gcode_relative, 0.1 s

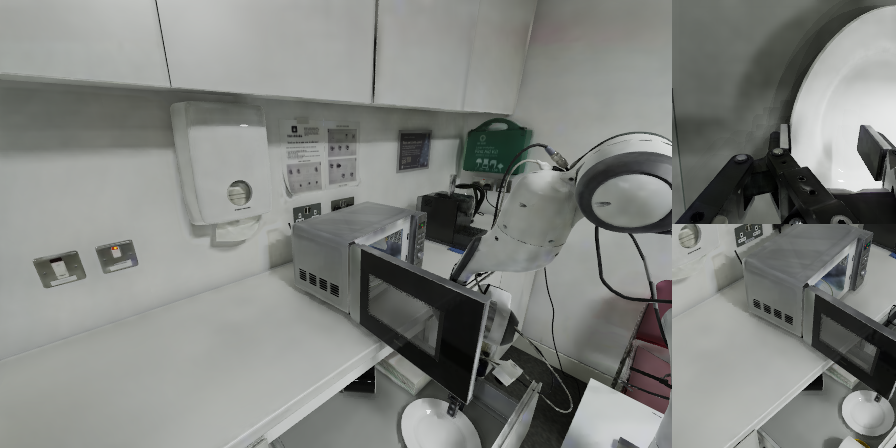R 361 79 -163, -3 44 -90, -5 90 44, 52. Camera 136 648 534, 75 -59 -31, -62 -78 -1

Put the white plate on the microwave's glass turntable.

G91 G1 X0.1 Y0.7 Z0.1 A2.7 B0.2 C0.1 S36.7
